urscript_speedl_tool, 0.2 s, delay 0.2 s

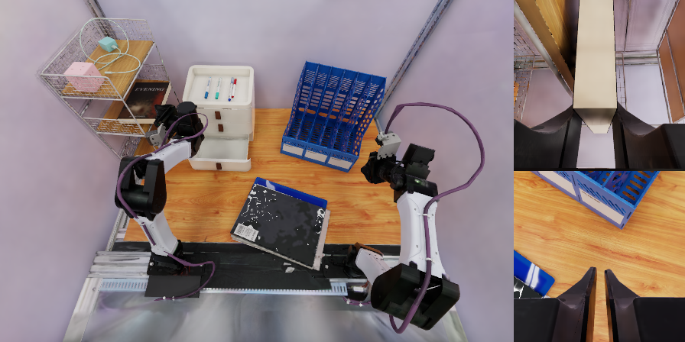R 366 664 402, -20 58 79, 97 0 24, 9. L -374 590 609, -94 2 34, 0 -100 6, 24. Camera 860, -1 86 51, 100 1 0

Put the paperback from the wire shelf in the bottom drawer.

speedl(in_tool([0.000, 0.000, 0.000, 0.00, 0.00, 0.00]), a=5) # right
rq_move(231) # right
speedl(in_tool([-0.014, 0.055, 0.002, 0.00, 0.00, 0.02]), a=5) # left
rq_move(255) # left
